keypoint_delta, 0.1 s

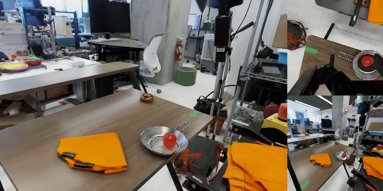R 203 75 482, 17 98 7, -39 13 -91, 69. Camera 341, 2 38 93, 100 -5 0

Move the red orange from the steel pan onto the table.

R476524494483506494496499497
